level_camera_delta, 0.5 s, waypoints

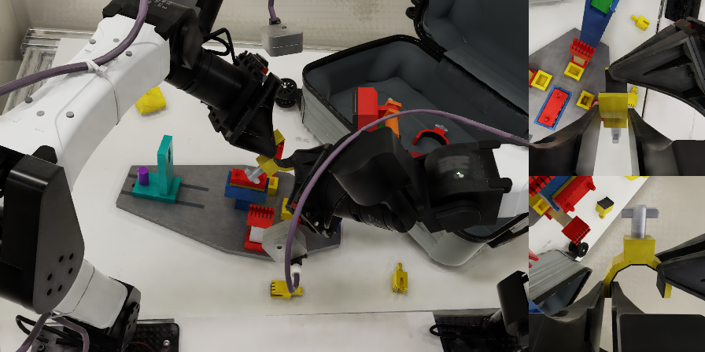R 114 491 446, -58 57 58, -65 -75 9, 7. L 65 461 453, 84 54 7, 27 -31 -91, 24. Camera 710, 10 76 64, 99 -13 0

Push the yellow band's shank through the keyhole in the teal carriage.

R532488485497504497515 L500500499500501500476
